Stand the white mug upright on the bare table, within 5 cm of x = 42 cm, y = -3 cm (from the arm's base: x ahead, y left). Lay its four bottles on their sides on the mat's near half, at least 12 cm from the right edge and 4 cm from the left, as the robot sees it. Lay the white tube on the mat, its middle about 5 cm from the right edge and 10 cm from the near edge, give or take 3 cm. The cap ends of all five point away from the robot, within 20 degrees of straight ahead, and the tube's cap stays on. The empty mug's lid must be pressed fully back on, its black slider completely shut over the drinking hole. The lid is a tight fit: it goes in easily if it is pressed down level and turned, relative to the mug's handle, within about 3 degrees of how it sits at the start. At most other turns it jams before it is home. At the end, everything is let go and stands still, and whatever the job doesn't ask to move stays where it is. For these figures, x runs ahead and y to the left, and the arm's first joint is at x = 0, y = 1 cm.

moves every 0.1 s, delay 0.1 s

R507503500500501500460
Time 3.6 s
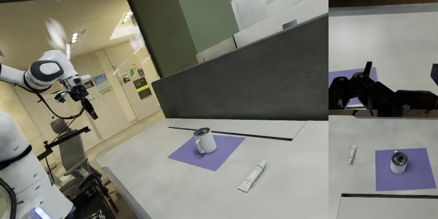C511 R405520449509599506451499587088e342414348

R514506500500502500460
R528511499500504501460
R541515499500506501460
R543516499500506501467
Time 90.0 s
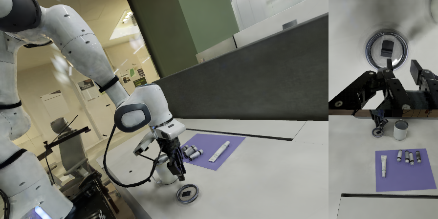C511 R481592387497600500524501597033e427430376

R505497493500508497500
R506498493500508497500
R505498493500508497500
R505498492500508497500
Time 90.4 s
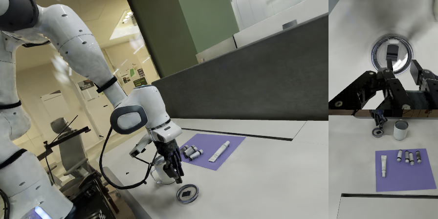C511 R479592385497600500529501596033e427429376

R507498494500506497500
R509497496500505497500
R511497497500504498500
R512497498500504498500
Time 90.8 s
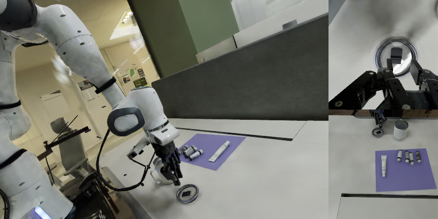C511 R478592384498600500532501595033e426429376

R512497498500504498500
R512497499500503498500
R511498499500502498500
R510499500
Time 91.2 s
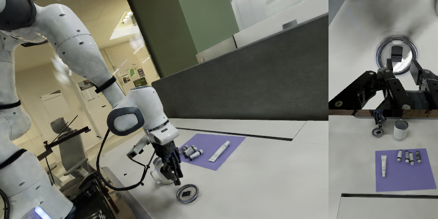C511 R479591383499600500534500594033e426428375

R507501501
R504502501
R501503501
R500503501
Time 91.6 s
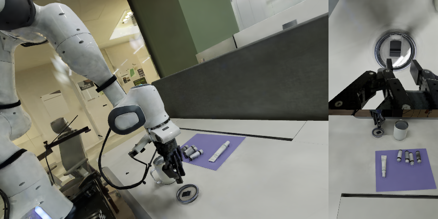C511 R481591383500600500534500594033e426428375

R500503501
R500503501
R500503501
R500503500
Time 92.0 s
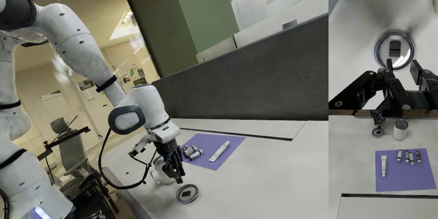C511 R481591383500600500534500594033e426428376

hold
hold
hold
hold
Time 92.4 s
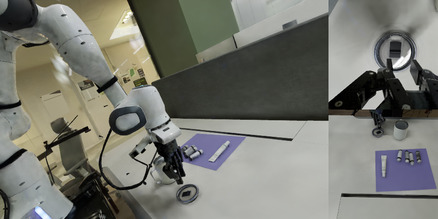C511 R481592383499600500534500594033e427429376

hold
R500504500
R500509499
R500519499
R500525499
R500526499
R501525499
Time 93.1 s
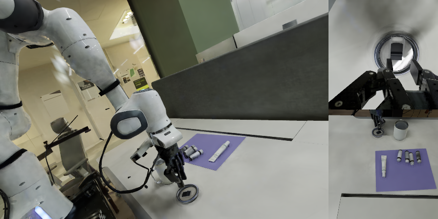C511 R481597383499600500534501594033e430433376

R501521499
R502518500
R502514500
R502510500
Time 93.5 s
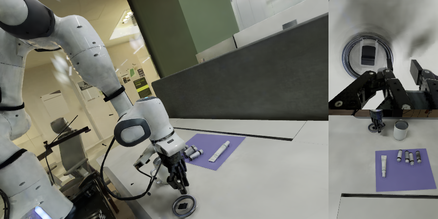C511 R481603382499600499534501594033e434437377

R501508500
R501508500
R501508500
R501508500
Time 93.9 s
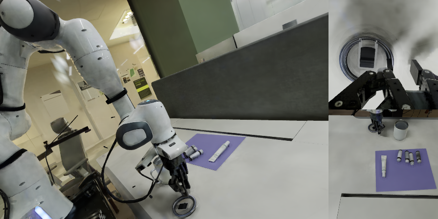C511 R481605382499600499534501594033e435439377

R501509500
R501509500
R501509500
R500509500
R500509500
R500509500
R500509500
R500509500
R500509500
R500509500
R500509500
R500509500
R500509500
R500509500
R500502500
R500495500
R498480495501501500500
R496464490
R491461482501502500500
R485462478501503501500
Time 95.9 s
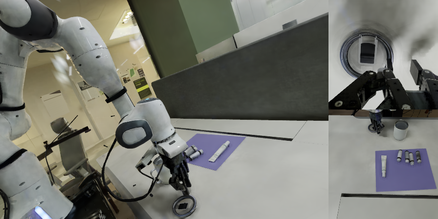C511 R483601381502600500536500593033e434436376

R480469477501503503500
R479476480501502503500
R480481484501500503500
R483485489501499503500
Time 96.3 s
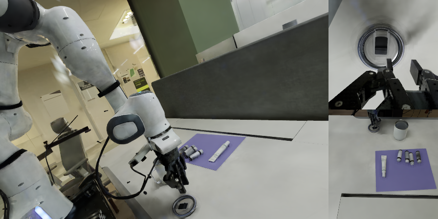C511 R481595375502600500541499591033e430431373

R484488491501498503500
R485489491501498503500
R486490490501498503500
R486491489501499503500
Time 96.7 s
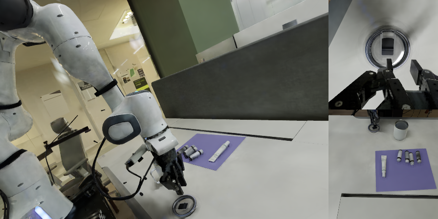C511 R479594373502600499542500591033e428430371

R486491488501499503500
R487491491501498503500
R489491494501497502500
R490491496501497502500
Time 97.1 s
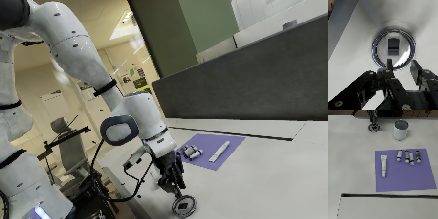C511 R478594371501600499544500590033e428430370

R490491497501497502500
R491491497501497502500
R491491497501497502500
R492491498501498502500
